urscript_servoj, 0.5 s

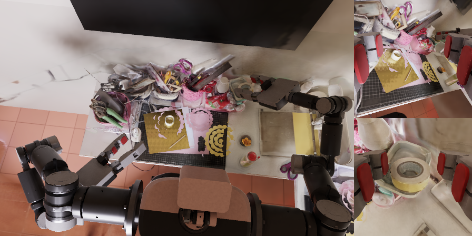R joints -48 80 -98 78 -139 82 -36, 609 -225 159, 50 49 -71, 72 -70 2, 90. L joints -123 -47 77 115 -86 109 -154, 258 252 230, 79 -56 -24, -36 -75 55, 106. Camera 6 58 1296, 33 2 -94, 11 -99 1
servoj([-0.8411, 1.3913, -1.7174, 1.3661, -2.4220, 1.4278, -0.6321]) # right
rq_move(38) # right
servoj([-2.1539, -0.8264, 1.3425, 2.0107, -1.5082, 1.9086, -2.6893]) # left
rq_move(0) # left

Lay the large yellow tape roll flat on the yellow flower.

servoj([-0.8600, 1.3858, -1.7101, 1.3695, -2.4138, 1.4195, -0.6506]) # right
servoj([-2.1583, -0.8239, 1.3440, 2.0082, -1.5086, 1.9117, -2.6917]) # left
